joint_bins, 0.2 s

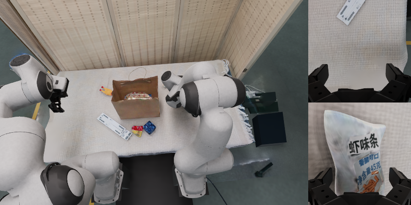R joints 0 17 5 -138 -50 142 0, 467 -275 53, 1 -45 -89, 4 -89 45, 85. L joints 8 -35 17 -144 10 109 65, 327 420 341, 0 0 -100, -100 2 0, 85. Camera -122 -35 1132, 47 -2 -88, -6 -100 -1

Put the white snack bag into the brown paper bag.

128 131 127 129 125 130 130 254 128 128 128 128 128 128 128 255
